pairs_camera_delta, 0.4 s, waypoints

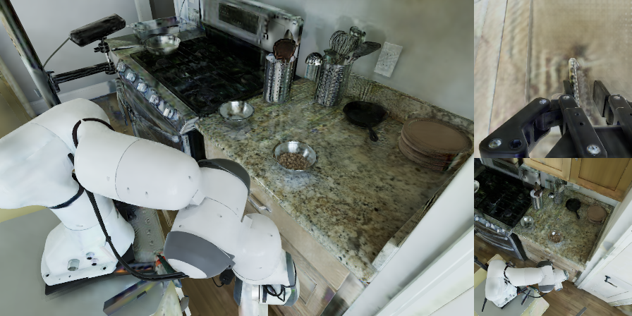R 65 324 1027, 5 -44 90, 36 -83 -43, 27. Camera 586, 0 -73 -68

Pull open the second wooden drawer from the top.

position x=-3 y=+8 z=+4 rotation rx=-1.4 ry=-0.6 rz=-0.3 grip=-27
